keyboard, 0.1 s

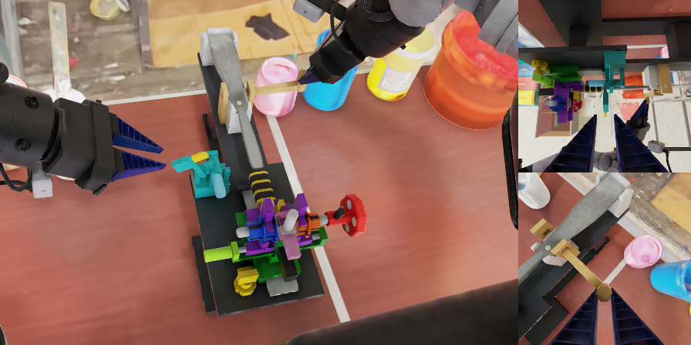R 162 622 601, -44 86 26, 51 0 86, 18. L -59 587 390, 78 60 20, -24 -1 97, 24. Camera 856, 11 83 54, 99 -14 0

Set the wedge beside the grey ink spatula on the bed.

R> a2 s1 x18 L> x1
